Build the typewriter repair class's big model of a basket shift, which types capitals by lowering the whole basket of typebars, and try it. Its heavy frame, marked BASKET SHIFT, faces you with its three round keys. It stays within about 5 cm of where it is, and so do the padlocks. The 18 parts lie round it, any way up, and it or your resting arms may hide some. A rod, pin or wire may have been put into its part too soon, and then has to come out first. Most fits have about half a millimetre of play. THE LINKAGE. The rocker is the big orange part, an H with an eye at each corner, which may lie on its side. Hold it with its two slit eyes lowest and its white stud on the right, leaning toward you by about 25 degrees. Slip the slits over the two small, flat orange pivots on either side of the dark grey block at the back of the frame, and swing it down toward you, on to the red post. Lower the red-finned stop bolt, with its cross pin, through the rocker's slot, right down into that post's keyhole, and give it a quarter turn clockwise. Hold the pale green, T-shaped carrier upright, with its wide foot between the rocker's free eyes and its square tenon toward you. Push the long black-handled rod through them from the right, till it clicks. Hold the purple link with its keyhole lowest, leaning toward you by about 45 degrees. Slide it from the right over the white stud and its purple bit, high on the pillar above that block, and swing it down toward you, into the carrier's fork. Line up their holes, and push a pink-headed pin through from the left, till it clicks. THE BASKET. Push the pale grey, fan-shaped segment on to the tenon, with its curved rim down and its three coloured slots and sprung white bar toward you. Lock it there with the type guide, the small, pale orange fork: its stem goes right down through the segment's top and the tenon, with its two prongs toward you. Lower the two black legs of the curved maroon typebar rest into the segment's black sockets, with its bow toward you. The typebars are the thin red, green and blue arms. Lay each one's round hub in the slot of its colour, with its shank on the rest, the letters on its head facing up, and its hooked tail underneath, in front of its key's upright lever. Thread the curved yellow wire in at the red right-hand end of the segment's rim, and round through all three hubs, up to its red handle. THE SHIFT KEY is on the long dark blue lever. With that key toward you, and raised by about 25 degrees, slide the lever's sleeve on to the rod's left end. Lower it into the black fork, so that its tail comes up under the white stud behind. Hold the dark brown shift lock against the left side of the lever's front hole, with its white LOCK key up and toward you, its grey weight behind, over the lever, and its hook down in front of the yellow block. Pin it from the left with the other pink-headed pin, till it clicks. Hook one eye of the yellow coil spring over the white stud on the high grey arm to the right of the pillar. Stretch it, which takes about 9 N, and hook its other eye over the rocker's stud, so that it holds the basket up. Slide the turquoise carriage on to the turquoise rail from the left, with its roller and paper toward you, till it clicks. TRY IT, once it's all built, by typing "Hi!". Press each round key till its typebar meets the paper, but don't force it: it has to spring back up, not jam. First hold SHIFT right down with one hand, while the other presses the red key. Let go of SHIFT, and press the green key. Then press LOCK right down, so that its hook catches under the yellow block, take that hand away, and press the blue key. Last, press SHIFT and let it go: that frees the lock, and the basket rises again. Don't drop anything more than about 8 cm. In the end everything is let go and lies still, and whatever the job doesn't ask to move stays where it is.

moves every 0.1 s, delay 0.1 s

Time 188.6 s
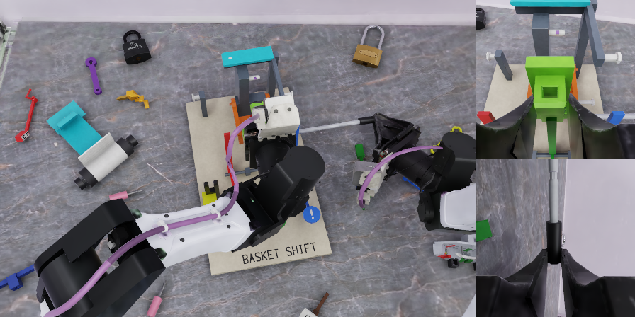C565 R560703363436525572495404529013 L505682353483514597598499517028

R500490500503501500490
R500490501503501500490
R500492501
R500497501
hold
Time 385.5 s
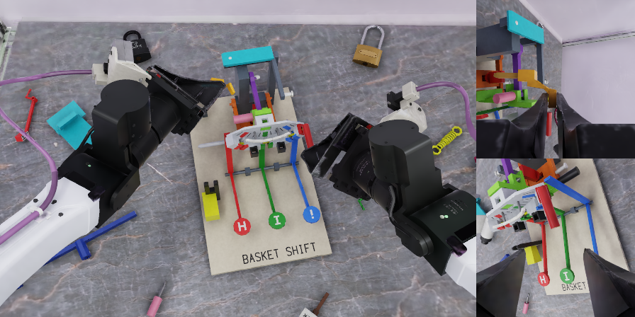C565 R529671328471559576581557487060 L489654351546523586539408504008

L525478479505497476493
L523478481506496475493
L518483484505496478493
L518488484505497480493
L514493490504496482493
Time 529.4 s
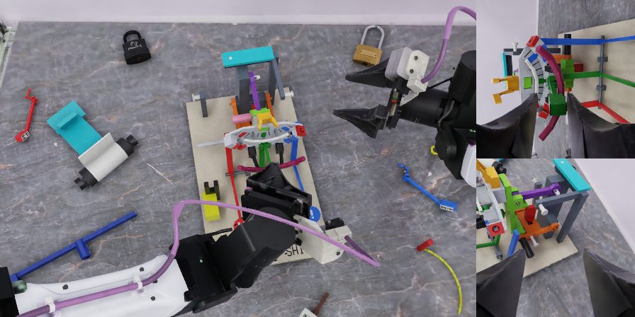C565 R538666356408511537534475591059 L512673321550538578508587452029

L481492475
L468500486495494501500
L457510500490489501500
L463518506490489502500
L458524510488487502500
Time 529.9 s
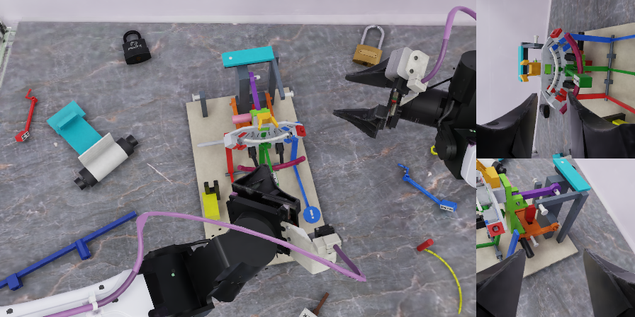C565 R538666356408511537534475591059 L505663317550535579516586452029

L455526511486486501500
L455525510486486500500
L452524510485486499500
L452525509484486498500
L457528507484488499500
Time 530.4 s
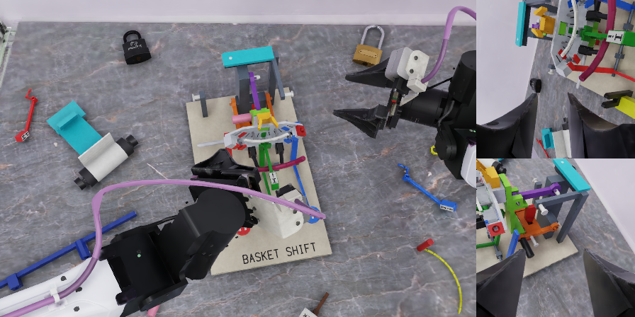C565 R538666356408511537534475591059 L490663323539540583530580447029

L456529507483487498500
L457529507482487498500
L461527505483488498500
L459524507484488497500
L460520507484488495500
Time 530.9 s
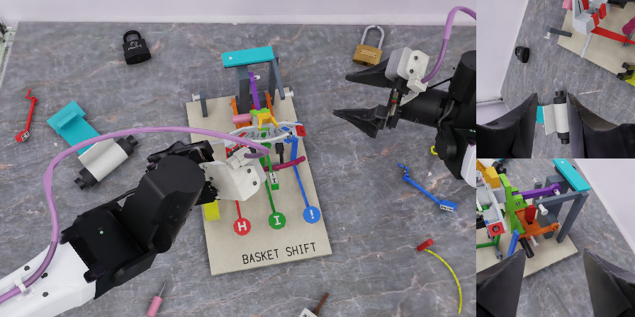C565 R538666356408511537534475591059 L474667329526551582543570443029

L464516507486489494500
L463516508486488494500
L464518508485488494500
L466519507485489494500
L464521508484488494500
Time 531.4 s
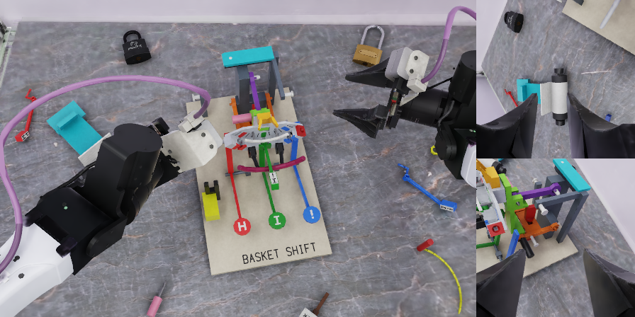C565 R538666356408511537534475591059 L457668334517559579558559444029

L465524508483488494500
L468526507483489494500
L466528507483489494500
L466529506483489493500
L468528506484489493500
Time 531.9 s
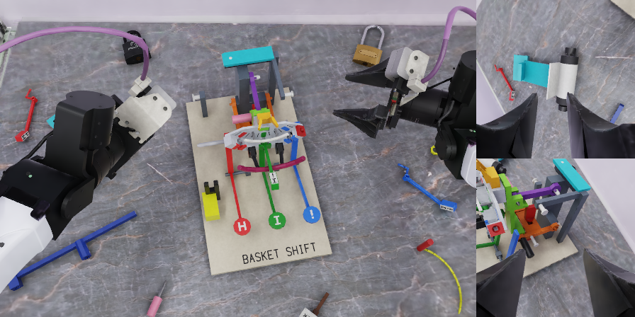C565 R538666356408511537534475591059 L442671340509567574571547448029

L467528507483489493500
L467529507483488492500
L469528506484489492500
L467530506483488492500
L467531505483488491500
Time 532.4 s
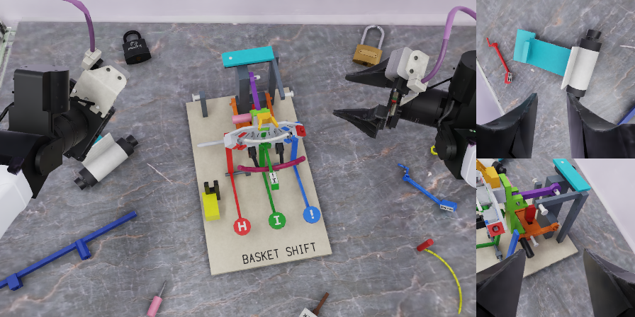C565 R538666356408511537534475591059 L427676345502575566582536456029

L469529505484489491500
L467531504483488491500
L468532503483488491500
L470531504483488491500
L469534503483488490500
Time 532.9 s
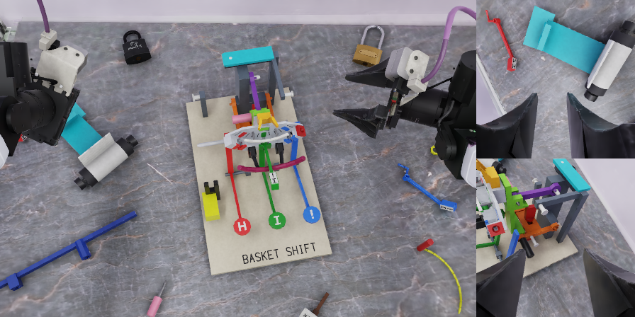C565 R538666356408511537534475591059 L412681352498582557591525467029

L468535502482487490500
L470534501483488490500
L469535500483487490500
L470536499483487489500
L472535498483487489500
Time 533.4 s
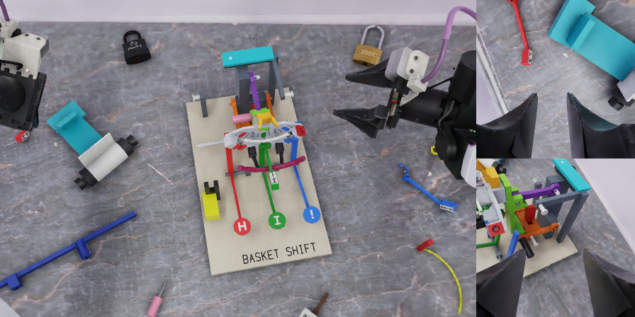C565 R538666356408511537534475591059 L397688358496589546597515480029

L482531495485491491500
L488530491486492491500
L493528490487493491500
L493526493488493492500
L491527492488493492500
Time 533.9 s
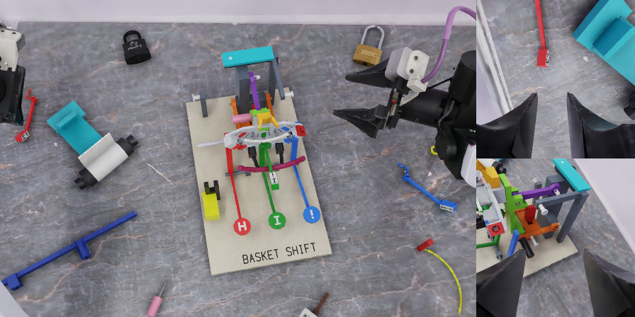C565 R538666356408511537534475591059 L388693361497592539599508489029

L493528490488494493500
L496526488489495493500
L498524489490496493500
L499523489490496493500
L498522491491496493500
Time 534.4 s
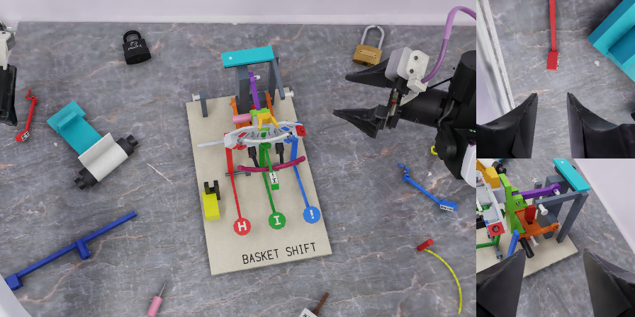C565 R538666356408511537534475591059 L384696362497594535600506493029

L498523490490496493500
L501522488491496494500
L503521488491497494500
L505519487492498494500
L505519487492498494500
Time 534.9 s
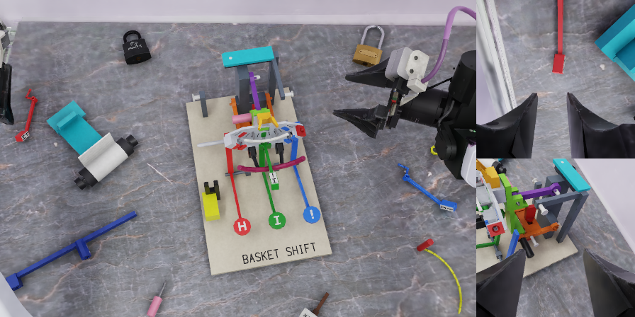C565 R538666356408511537534475591059 L382697363497594534600504495029

L505519488492498495500
L505519488492498495500
L504517489493499495500
L503512492495499496500
L502504495498500498500
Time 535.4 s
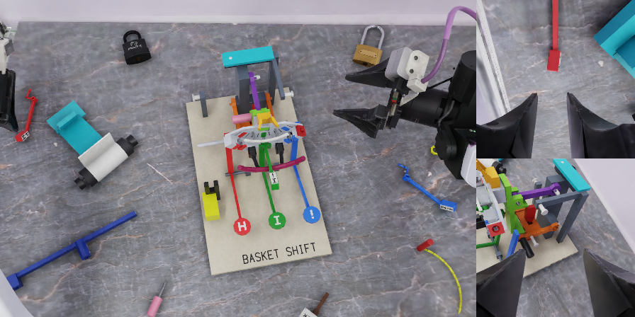C565 R538666356408511537534475591059 L383702360501596528600500496029

L501499498
L501498500
L501498500
L501498500
L501498500
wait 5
L500498501
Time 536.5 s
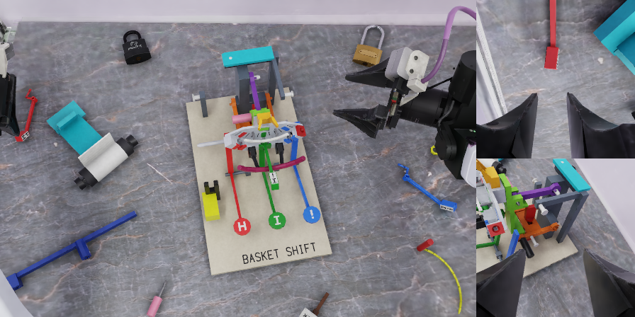C565 R538666356408511537534475591059 L383702359502596526600499497029

L499497501
L499497502
L499497501
L500496502
L499497501
L499497501
hold
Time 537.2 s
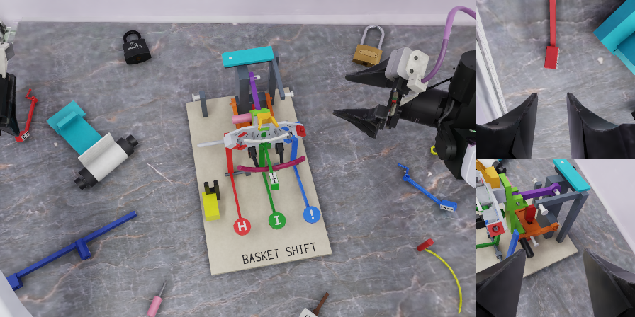C565 R538666356408511537534475591059 L383702359502596527600499497029

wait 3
L501502501
L502505502
L503508503
L502508501
L502511500
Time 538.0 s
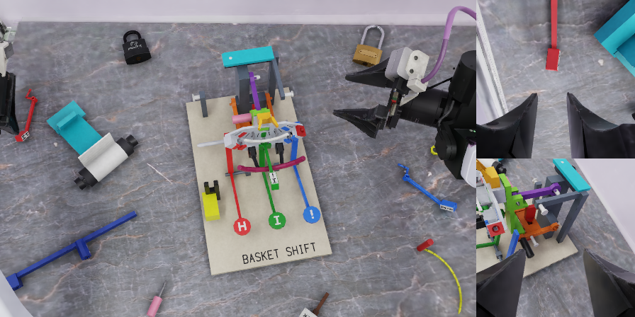C565 R538666356408511537534475591059 L383702360501596528600499497029

L503512501
L503513501500500500500
L503514501
L503516501
L503512503
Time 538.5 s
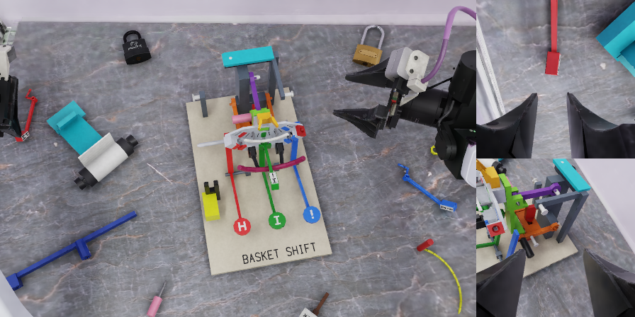C565 R538666356408511537534475591059 L383705360501596528600499497029

L503512504
L504515503500500500500
L504517501
L505518501
L504517502
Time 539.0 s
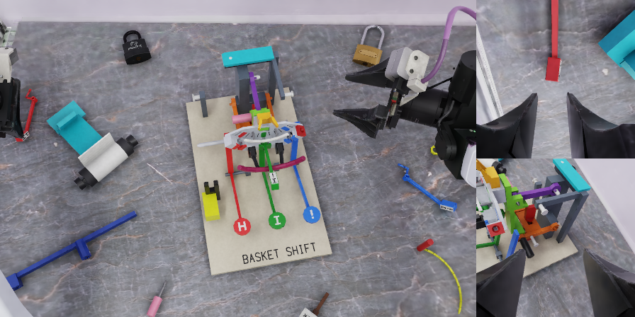C565 R538666356408511537534475591059 L383707360501595530600500497029

L504517502500501499500
L504519502
L505520502
L504517503
L505520503
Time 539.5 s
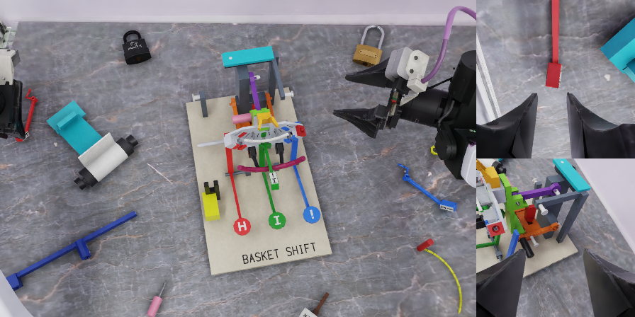C565 R538666356408511537534475591059 L383709362500595532600501497029

L506523502497500498500
L506524500497500498500
L506527500496500498500
L507530500495501498500
L507529500495500498500
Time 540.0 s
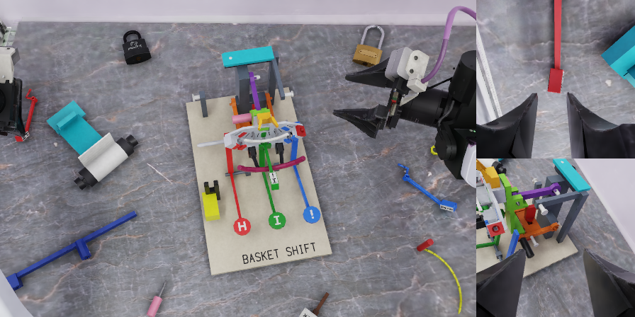C565 R538666356408511537534475591059 L383709363500594534600502496029

L507528499495500498500
L506524499496500498500
L505522498496500498500
L504522497496500498500
L505522497495500498500
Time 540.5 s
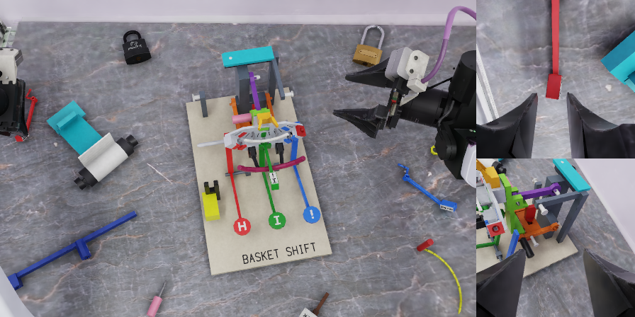C565 R538666356408511537534475591059 L383711364500594534600502496029

L505520496495500498500
L504515497496500498500
L503505498
L501498500
L500496500
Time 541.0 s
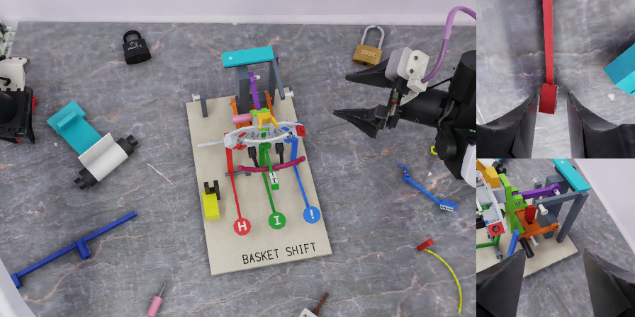C565 R538666356408511537534475591059 L384717363502596529600500496029

L500496500
L500496500
L500496500
L500496500
L500496500
L499496501
L499496501
L499496502
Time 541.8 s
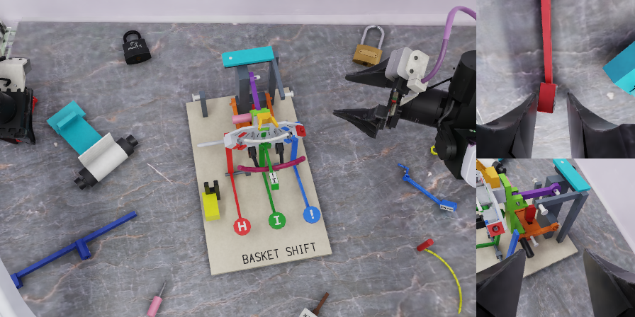C565 R538666356408511537534475591059 L385717362502596529600499496029

L499496502
L499496502
L499496502
L499496502
L499496502
L499496502
L499497502
L498494503502500501500
L498493504503499501500
L498493504503499501500
L498493503503500501500
L498495503
L498497503
L498498502
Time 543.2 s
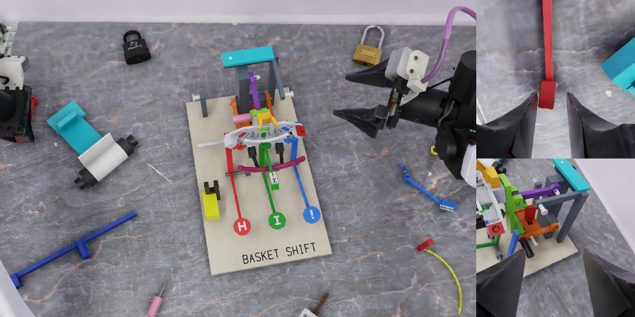C565 R538666356408511537534475591059 L385716362502595530600499496029

L498499502
L498499502
hold
hold
hold
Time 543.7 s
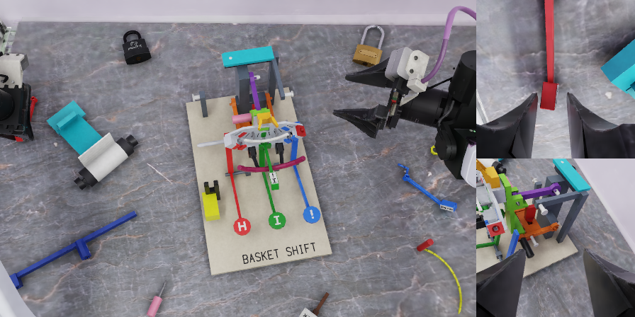C565 R538666356408511537534475591059 L384715364501595532600500496029

L501502498
L501503497
L501503497
L501502497
L501502498
hold
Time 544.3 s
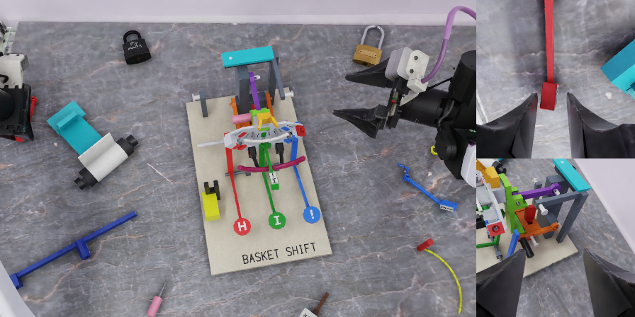C565 R538666356408511537534475591059 L384715363501595531600500496029

hold
L498500499500499500471
L497501499500499500471
L497492499499499500481
L499483499499500500486
L500475498499500500486
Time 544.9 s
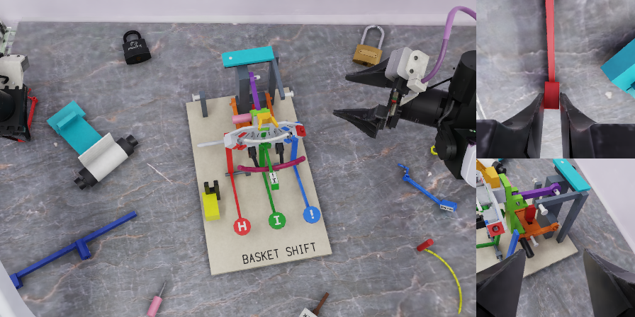C565 R538666356408511537534475591059 L385715363502595531600500496015

L499468499499500500486
L499472501
L499480501
L500491499
L500496498
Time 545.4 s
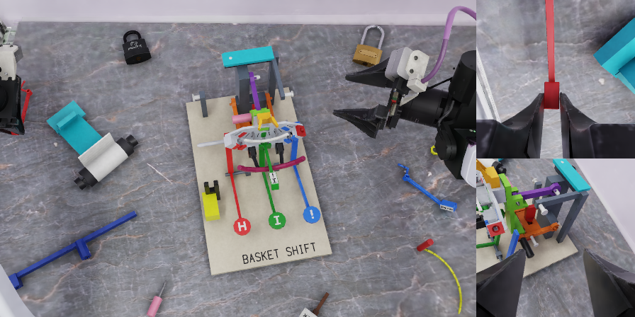C565 R538666356408511537534475591059 L385708363502595531600500496015

L499497500
L499497501
L499497502
L499498502
L499501500
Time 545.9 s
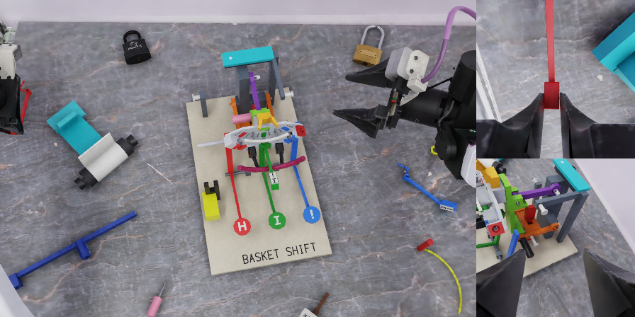C565 R538666356408511537534475591059 L384706363502595531600500496015

L500503499
L500504499
L500503499
L500503499
L499503499
L500503499
L500503499
L500503499
L500503499
L500503499
L500503499
L500503499
L500503500
L500503499
L500503499
L500503500
L516487493501498498490
L533471487503495496490
L547457480504493493490
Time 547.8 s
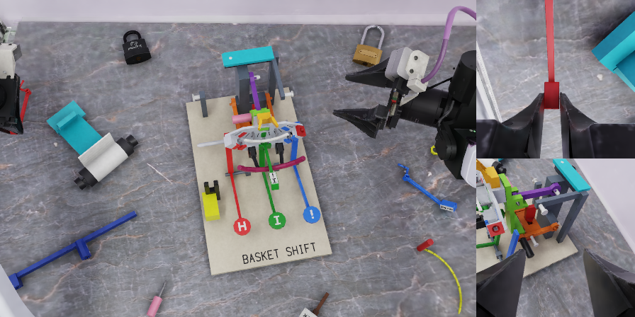C565 R538666356408511537534475591059 L386708360503596528600498497015

L556438482509491492490
L543443492510492494490
L544449488509491492490
L546458483506489490490
L556462475503488487490
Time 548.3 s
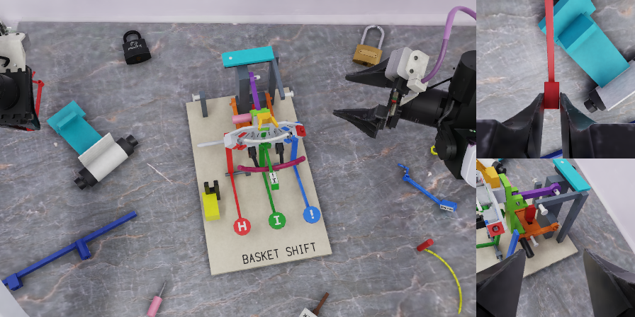C565 R538666356408511537534475591059 L402691355505593536600493505015

L564454474505488485490
L560453477506489485490
L553458478505489486490
L546466480503490487490
L532479485500492489490
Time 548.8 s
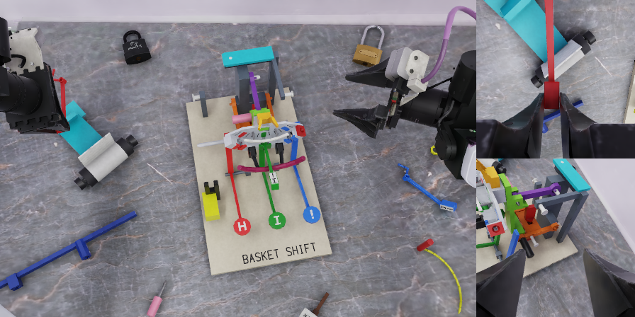C565 R538666356408511537534475591059 L422676348513589543597480513015

L533481483499492489490
L535479482500492489490
L542474479501492488490
L535475483502494490490
L534475483502494489490
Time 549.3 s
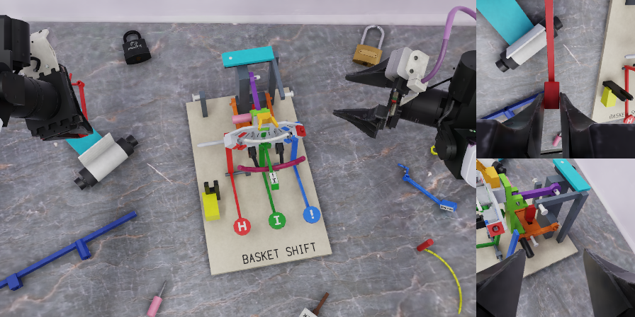C565 R538666356408511537534475591059 L434671343519588544594471519015

L535478483500493488490
L541479480499492487490
L535481483500495489490
L535480482500494488490
L535479482500493487490
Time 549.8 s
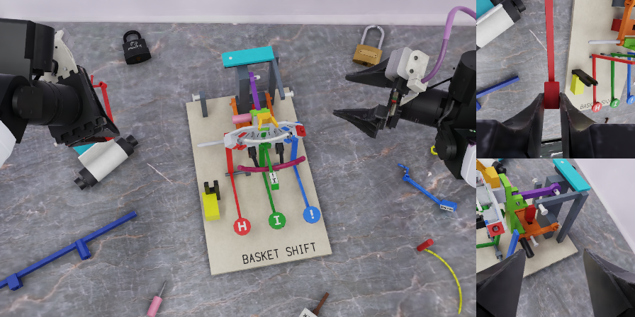C565 R538666356408511537534475591059 L446665338525586545589462523015

L541479479499492486490
L534482483499494488490
L534481484499494487490
L535482484498493487490
L542482481498493485490
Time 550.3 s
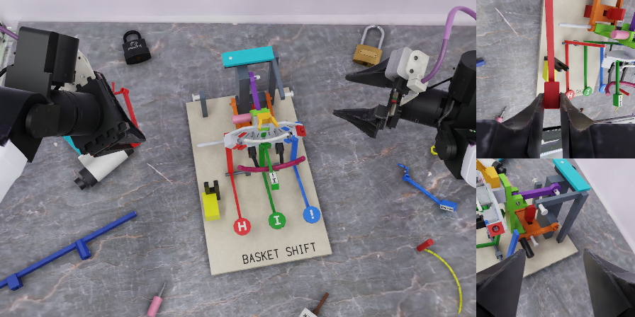C565 R538666356408511537534475591059 L457660333532583545583452530015

L535483484499495488490
L534482486499494487490
L535481488499493486490
L543481485498493484490
L534483488500494487490
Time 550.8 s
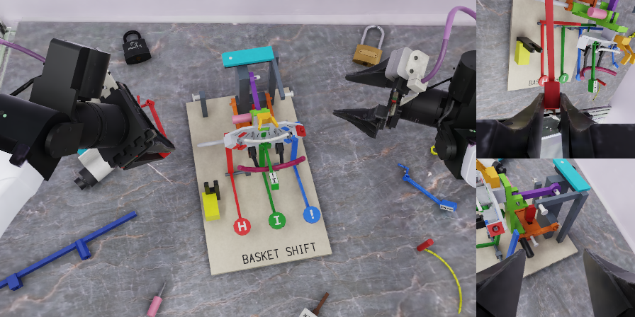C565 R538666356408511537534475591059 L471658326540581543575445535015

L533483489499493487490
L535483489498493486490
L543483486497493484490
L534485488498495487490
L533485490498493486490
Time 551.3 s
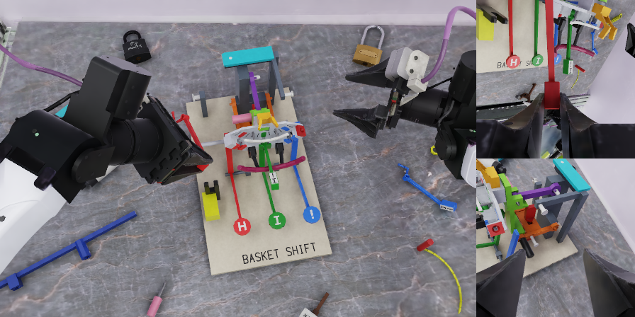C565 R538666356408511537534475591059 L485656319548578539567438541015

L534484491497493486490
L542485487496493484490
L535486489497495487490
L535489491496494487490
L536490492495493486490
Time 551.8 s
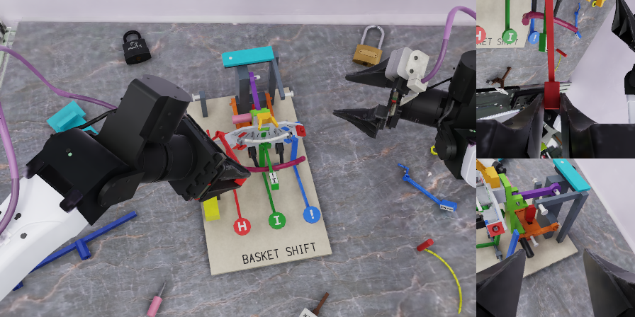C565 R538666356408511537534475591059 L497654314556574537558433547015

L538492491494494486490
L543496487493495486490
L543498490492494486490
L539501492492494487490
L534502494493495488490
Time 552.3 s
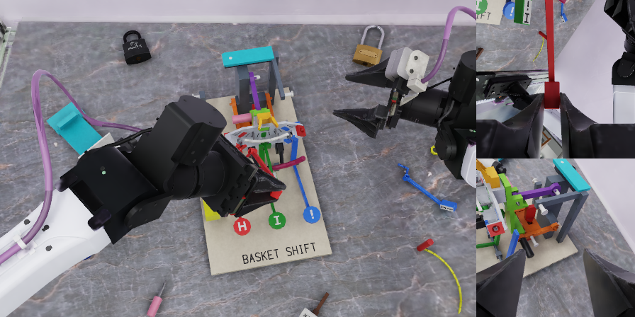C565 R538666356408511537534475591059 L511654308564570532547432556015

L518503505495495490490
L506502513498495492490
L499502517499496494490
L496503517499497495490
L495504518499497495490
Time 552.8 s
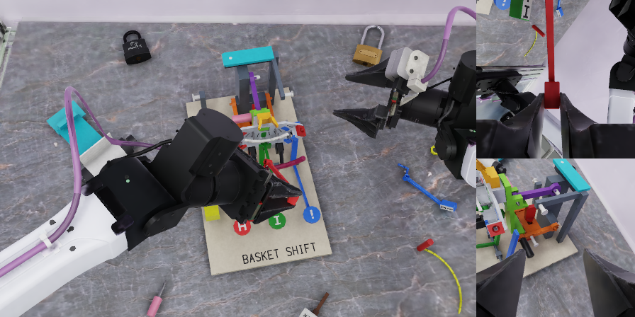C565 R538666356408511537534475591059 L513658309566568532541432561015

L495506515498498496490
L495507513498499496490
L495507513498499496490
L494508510498499496490
L494508508499500496490
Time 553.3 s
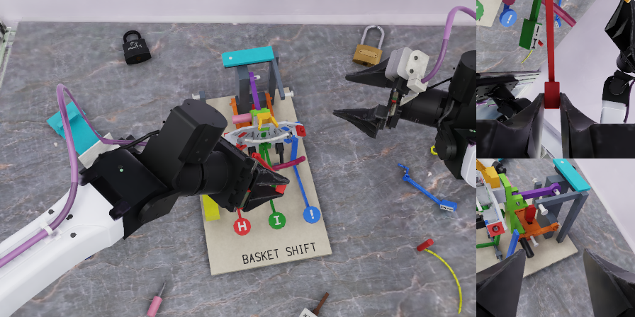C565 R538666356408511537534475591059 L509662314565569532538434565015

L497505505500500496490
L497503505501501496490
L498500506503502496490
L498499507503502497490
L498498508504502497490
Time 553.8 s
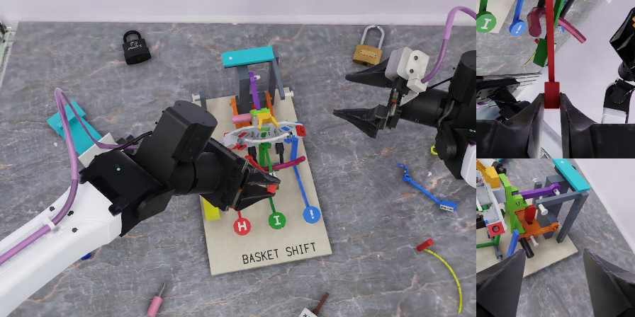C565 R538666356408511537534475591059 L507666316565569531537435567014

L499498509505503497490
L500498507504503498490
L501499508503502498490
L501499507503502498490
L502497506502502498490
